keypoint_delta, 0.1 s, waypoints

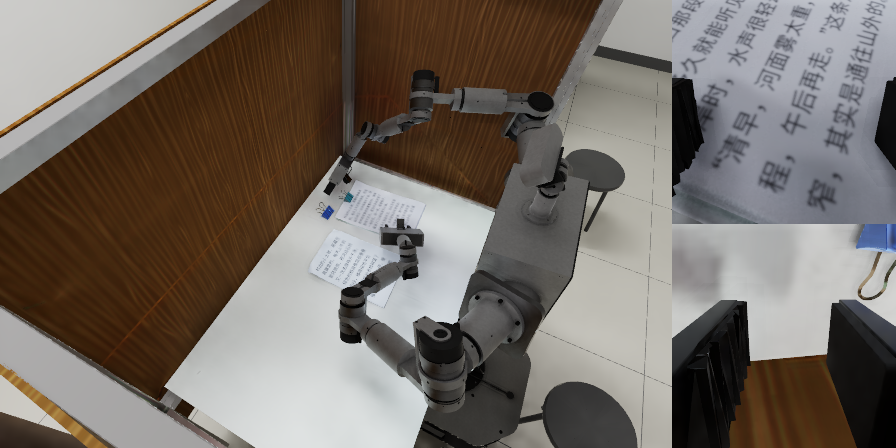R -28 1149 1037, -44 89 -12, -28 -26 -92, 33. L 224 1187 866, 4 66 75, 100 0 -6, 72. Camera 1207, 0 80 60, 100 0 0

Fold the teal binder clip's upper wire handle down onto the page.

R502507502521508508516510499 L500501500498501498498501497
